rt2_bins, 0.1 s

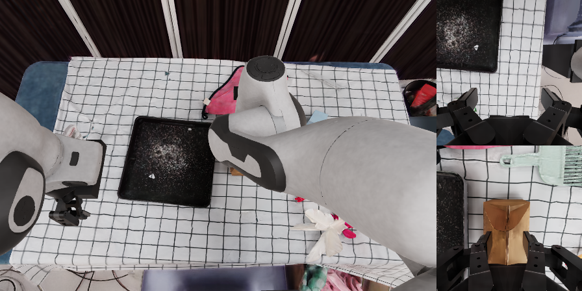R 506 -103 124, 0 0 -100, -2 -100 0, 42. L 322 250 293, -3 0 -100, -100 1 3, 85. Camera 193 -11 853, 38 -1 -93, -2 -100 1

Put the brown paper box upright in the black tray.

0 128 128 128 128 128 128 140 128 128 128 128 128 128 0
